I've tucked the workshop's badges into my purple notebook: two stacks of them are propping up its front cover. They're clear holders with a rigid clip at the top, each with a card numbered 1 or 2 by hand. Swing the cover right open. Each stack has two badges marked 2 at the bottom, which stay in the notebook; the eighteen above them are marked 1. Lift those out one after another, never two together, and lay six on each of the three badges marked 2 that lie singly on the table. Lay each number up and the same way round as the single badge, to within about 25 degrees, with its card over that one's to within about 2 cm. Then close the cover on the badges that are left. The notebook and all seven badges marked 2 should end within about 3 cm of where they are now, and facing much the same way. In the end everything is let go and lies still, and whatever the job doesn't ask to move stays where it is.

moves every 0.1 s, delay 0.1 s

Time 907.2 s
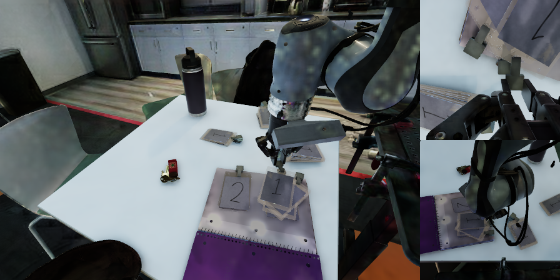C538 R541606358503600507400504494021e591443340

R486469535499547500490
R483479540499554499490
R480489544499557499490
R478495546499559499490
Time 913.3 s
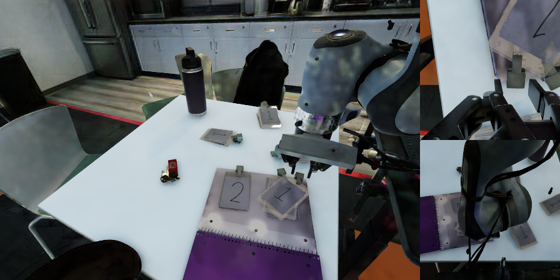C538 R556613350504600506410501543036e589446333

R500500497
R501500498
R502500499
R502499500
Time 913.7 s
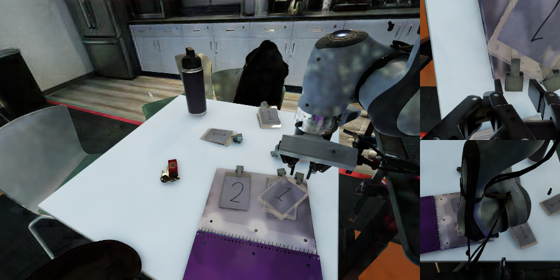C538 R555613349503600506409500542036e588446333

R502499500
hold
hold
hold
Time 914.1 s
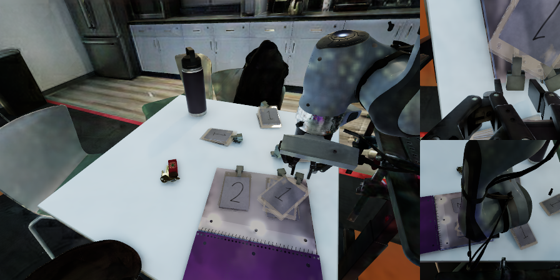C538 R556613350503600506409500542036e588446333

hold
hold
hold
hold
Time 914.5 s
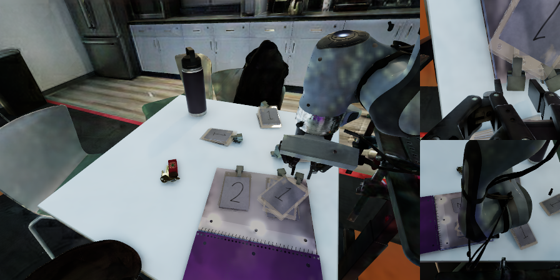C538 R556614349503600506409500542036e588446333

hold
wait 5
R500499499500500500464
R501499499500501500464
R501499499500500500468
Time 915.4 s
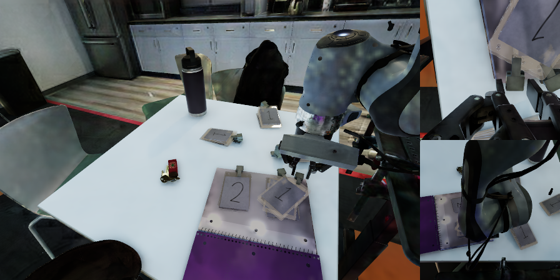C538 R555613349502600506409500542022e589446333

R501500500500499500478
R500500500500499500480
R500500500500499500480
R499496500500499500480
R499493500
R499486501500500500490
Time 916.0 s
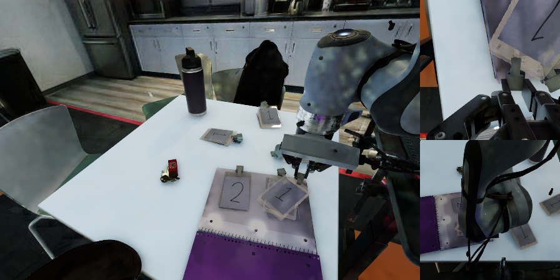C538 R556613349502600506409500542021e589445334

R500480503500501499490
R493472515500511498490
R487465527500520497490
R473462547500535496490
